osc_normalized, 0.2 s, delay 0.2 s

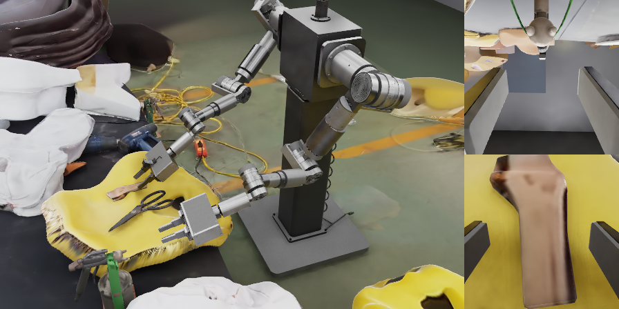R 707 -6 486, 81 3 -58, 5 -100 1, 57. L 706 447 619, 96 -4 -26, 4 100 -1, 39. Camera 872 1474 1597, -28 -78 -56, -94 34 0

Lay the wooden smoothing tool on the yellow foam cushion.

[-0.215, -0.108, 0.134, 0.004, 0.002, -0.001, -0.40, 0.000, 0.000, 0.000, 0.000, 0.000, 0.000, 0.05]
